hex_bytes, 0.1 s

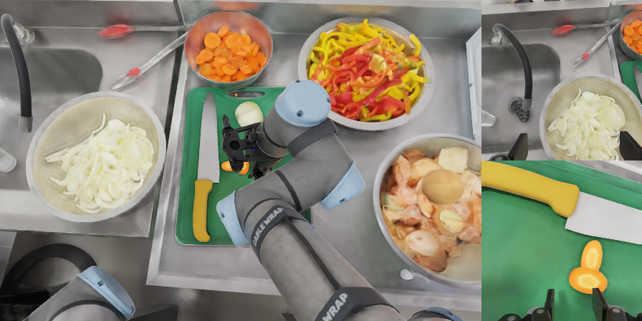R -5 747 252, -27 96 0, -25 -7 97, 40. L -424 391 236, 5 88 47, 99 0 -11, 88. Camera 808, -3 94 34, 100 4 0

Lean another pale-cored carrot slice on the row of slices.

7B27297D885077F6BD8AD800800800800800800000
